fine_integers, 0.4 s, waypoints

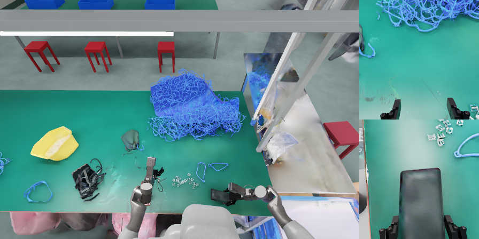R 326 -208 43, 13 67 -73, 98 -21 -1, 69. L 467 238 148, 80 -9 -59, -13 -99 -1, 70. Camera -45 72 1249, 64 1 -77, 2 -100 0
32622,-20827,4266,-19884,-16045,-7681,6856,46659,23834,14784,27552,-1830,14024,7020

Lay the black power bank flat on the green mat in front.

33175,-9116,5007,-18338,-17257,-7398,4530,46659,23834,14784,27552,-1830,14024,7020
